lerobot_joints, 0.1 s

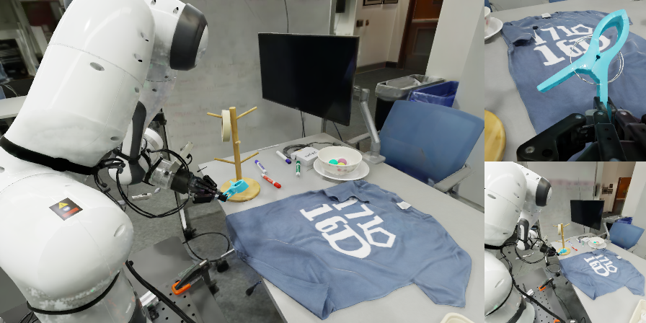R joints 26 41 40 -128 -82 88 -15, 362 283 127, 69 -60 -41, -65 -76 2, 6. Camera 87 -339 619, 44 76 -48, 84 -53 -7
{"j1.pos": 25.8, "j2.pos": 40.9, "j3.pos": 40.3, "j4.pos": -128.2, "j5.pos": -82.2, "j6.pos": 87.8, "j7.pos": -15.3, "grip.pos": 6}

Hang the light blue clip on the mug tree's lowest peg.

{"j1.pos": 32.1, "j2.pos": 44.6, "j3.pos": 39.0, "j4.pos": -125.6, "j5.pos": -88.7, "j6.pos": 84.0, "j7.pos": -23.4, "grip.pos": 0}
